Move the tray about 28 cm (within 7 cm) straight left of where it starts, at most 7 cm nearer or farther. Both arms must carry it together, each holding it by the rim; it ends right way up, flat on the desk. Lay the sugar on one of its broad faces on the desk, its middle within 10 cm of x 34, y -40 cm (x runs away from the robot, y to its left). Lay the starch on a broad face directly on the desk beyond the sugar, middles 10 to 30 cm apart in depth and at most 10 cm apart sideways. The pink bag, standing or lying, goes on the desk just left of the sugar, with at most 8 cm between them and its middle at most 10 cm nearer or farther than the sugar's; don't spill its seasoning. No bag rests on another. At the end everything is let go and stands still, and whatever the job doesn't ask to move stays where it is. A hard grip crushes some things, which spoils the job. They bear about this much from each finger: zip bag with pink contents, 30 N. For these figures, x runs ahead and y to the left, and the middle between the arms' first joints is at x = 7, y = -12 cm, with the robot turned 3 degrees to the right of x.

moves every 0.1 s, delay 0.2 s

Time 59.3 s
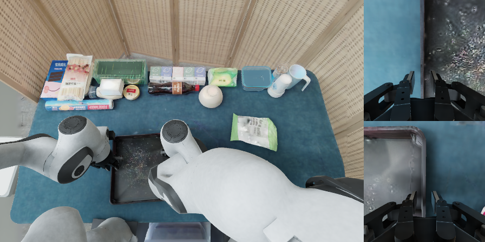C569 R498705290501600500600499507016e535553230 L430705277502598479600499509017e405551223

R500500502500501500493 L499499501500500501492
R500500501500500500494 L499500501500500501494
R499500501500500500494 L499500501500500501494
L499500501500500501494
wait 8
R499486500 L498485501
R499472500 L498471500
R486466500 L485466501
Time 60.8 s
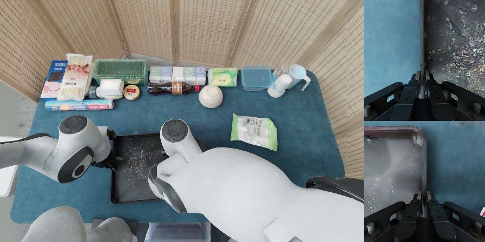C569 R497705290501600500600499507006e536553230 L430704277502598479600500508006e404552221

R474465501 L473467501501499497494
R470471500 L470473501501499496493
R463482500 L462481501502499496493
R459491500 L458488501502500496493
R455497500 L454493501502500497493
